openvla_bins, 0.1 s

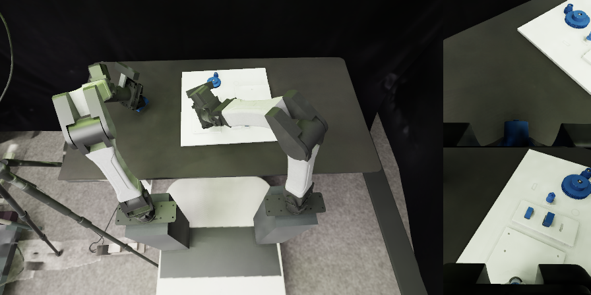R -59 -98 936, -31 -19 93, 88 -43 20, 13. L -331 -181 980, 43 -22 88, 82 51 -27, 29. Camera 830, -1 -46 -89

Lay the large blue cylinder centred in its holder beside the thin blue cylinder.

128 128 128 127 128 128 101 128 129 129 128 128 128 62
